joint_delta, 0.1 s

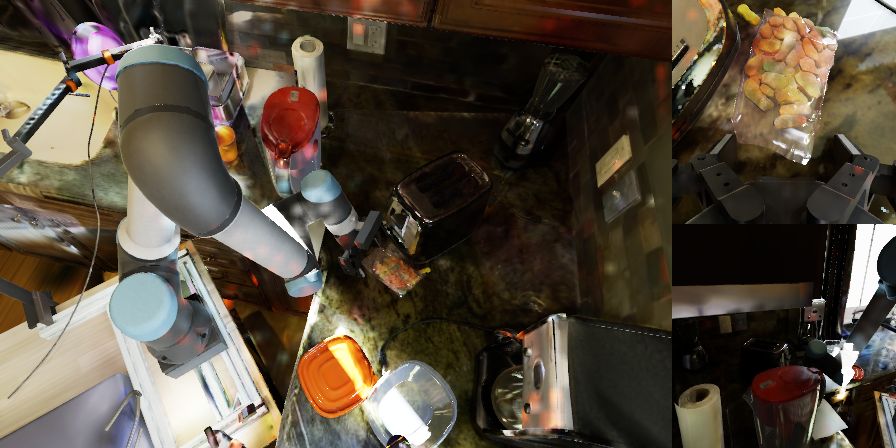R joints -196 -65 136 -183 -109 39, 483 -80 12, 25 -40 -88, -85 -52 0, 85. Camera 195 -385 962, 25 41 -88, 85 -53 0

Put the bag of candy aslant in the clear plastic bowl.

R480493519481508481501
